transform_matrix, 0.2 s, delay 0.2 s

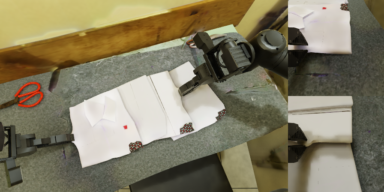R 378 -69 52, -2 42 -91, 5 -90 -42, 9. L 335 402 36, 0 -71 -71, 0 71 -71, 9. Camera 204 146 718, 29 -9 -95, -29 -96 0
right matrix: 0.998 0.053 -0.016 0.378 0.054 -0.904 0.423 -0.069 0.008 -0.424 -0.906 0.052; gripper: 0.009
left matrix: -1.000 0.003 0.003 0.335 0.000 0.706 -0.708 0.402 -0.004 -0.708 -0.706 0.036; gripper: 0.009

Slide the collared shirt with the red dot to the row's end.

right matrix: 0.999 0.052 -0.014 0.378 0.053 -0.906 0.420 -0.073 0.009 -0.420 -0.907 0.050; gripper: 0.000
left matrix: -1.000 0.003 0.004 0.335 -0.001 0.706 -0.708 0.402 -0.005 -0.708 -0.706 0.036; gripper: 0.000
